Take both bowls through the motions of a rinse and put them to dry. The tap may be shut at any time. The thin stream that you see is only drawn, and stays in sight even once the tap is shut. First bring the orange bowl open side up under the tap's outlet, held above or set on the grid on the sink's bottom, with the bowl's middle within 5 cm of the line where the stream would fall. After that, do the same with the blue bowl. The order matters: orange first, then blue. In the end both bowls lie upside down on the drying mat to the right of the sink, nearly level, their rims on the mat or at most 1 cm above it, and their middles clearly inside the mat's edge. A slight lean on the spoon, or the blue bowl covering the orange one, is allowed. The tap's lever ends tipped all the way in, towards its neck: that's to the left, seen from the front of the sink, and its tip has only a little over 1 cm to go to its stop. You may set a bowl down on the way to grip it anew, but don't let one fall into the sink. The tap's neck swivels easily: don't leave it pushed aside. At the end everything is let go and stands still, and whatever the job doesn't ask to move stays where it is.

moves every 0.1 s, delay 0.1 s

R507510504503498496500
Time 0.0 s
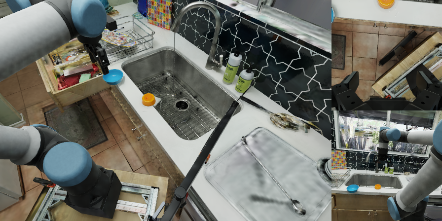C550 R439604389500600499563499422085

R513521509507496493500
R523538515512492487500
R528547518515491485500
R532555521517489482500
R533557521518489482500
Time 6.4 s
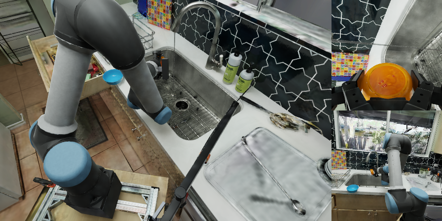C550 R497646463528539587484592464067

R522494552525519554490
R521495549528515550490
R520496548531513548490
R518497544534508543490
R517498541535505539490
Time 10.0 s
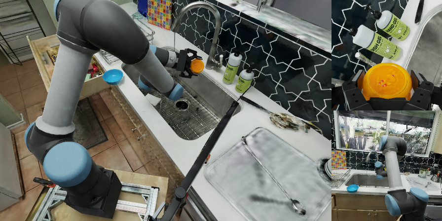C550 R544645442588544519478573435067

R529512446465520500490
R533513443466521505490
R536514440468521508490
R540515438472521511490
R543516438475520511490
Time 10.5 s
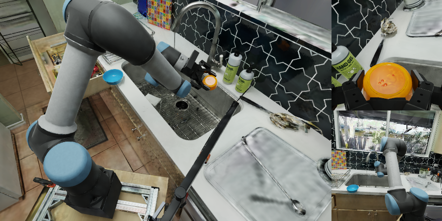C550 R558651417583545467451530418067

R546516439481518511490
R547516441486517510490
R550516444492515507490
R552516446494514504490
R554517447497511501490
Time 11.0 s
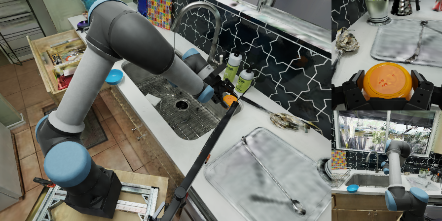C550 R581658388562544435427501432067

R553517448498510500490
R552518448499509500490
R551519450499509500490
R545519454499508500490
R539520458499506499490
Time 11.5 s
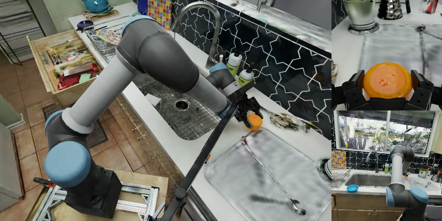C550 R601665368552543427419500442067

R527521467499503500490
R519523474
R510520486
R505517492
R502509497
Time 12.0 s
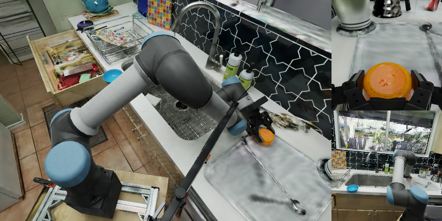C550 R611675356550542424417499445067

R501504498
R501501498500500500518
R501501499500500500518
R501501499500500500518
R500500500500500500514
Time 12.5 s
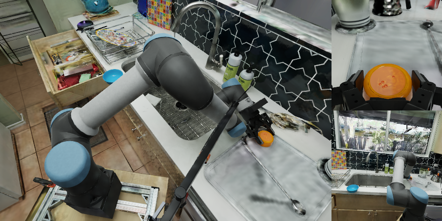C550 R611676355550542424417499445084

hold
hold
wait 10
R493491509
R486482518
R472471534501497500500
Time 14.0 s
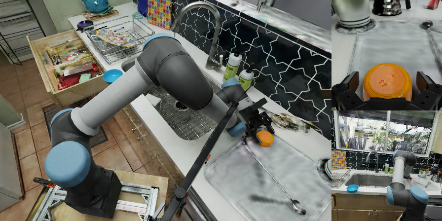C550 R610675357550542424417499445085

R463466542502495500500
R453465549502492501495
R449467551502492501495
R445472551502490501491
R443475551503489501495
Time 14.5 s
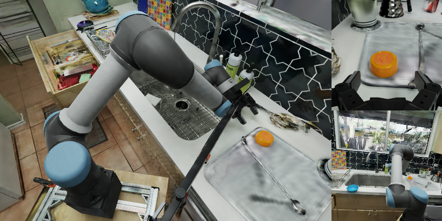C550 R592662376556545430422499437080

R441478550500485504492
R441479550498482506500
R439481549493476509492
R439482548491472510495
R437484547485466512491
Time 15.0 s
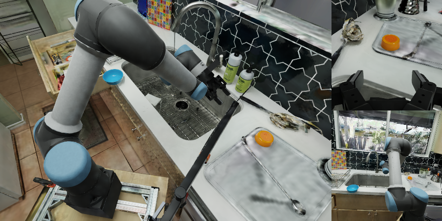C550 R563653400570549448447488416068

R437484546482463512495
R435486545477459512491
R435486544475457511495
R436488542471455509491
R438488541470454507495
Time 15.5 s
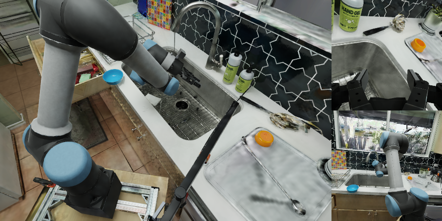C550 R537648419583551477502455411059

R440490539469454503491
R441490537469454501495
R441491535468454497492
R441491534468454495500
R440492532468454492493
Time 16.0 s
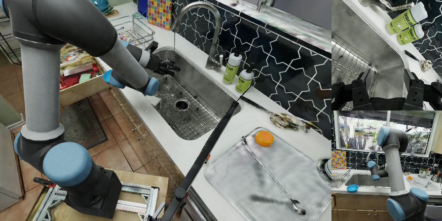C550 R510645436585552514553423464048

R439493531468454490500
R437494529468454486493
R437495528469454483500
R435496525470454480494
R434496523471454478500
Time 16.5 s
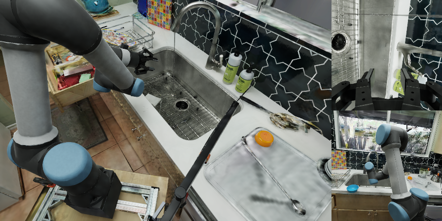C550 R483643449573552545534416542039

R431498520472455474495
R430499518473455471500
R427502513474456467500
R426504510474457465500
R423508505476458461500
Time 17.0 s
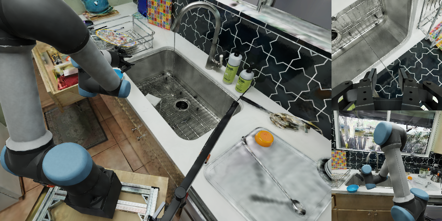C550 R448643458552549570450451572034

R422510503477459460500
R425515499480462460500
R429518498482465462500
R442523497487472469500
R452524496490477475500
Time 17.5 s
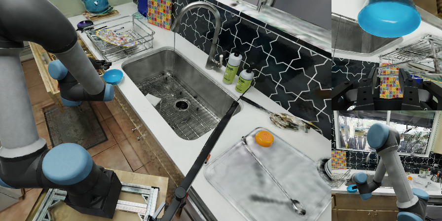C550 R416649458536547581407514534034

R470524496495486484500
R481523495497491490500
R493515498499497496500
R497507499
hold
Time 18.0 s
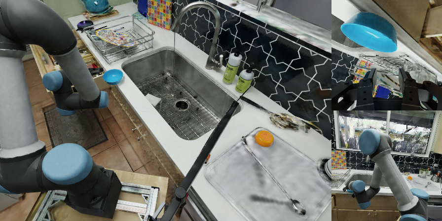C550 R408657456532546583407530520034

hold
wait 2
R500506506
R501512511
R502520518
R503524520
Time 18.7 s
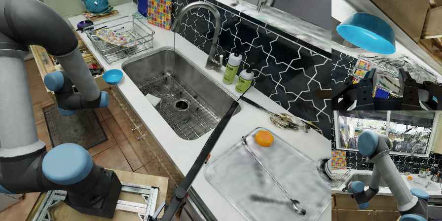C550 R408661459532546583407531519034

R504525521
R506524518
R506520513
R506518510
R505512506
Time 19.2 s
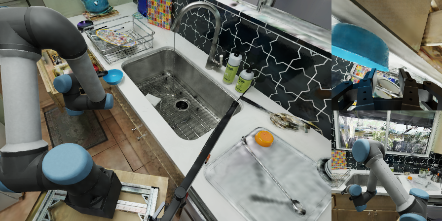C550 R410670466532546583407531519034

R505509505
R503504502
R502502502
R501500501500500500466
R501500501500500501466
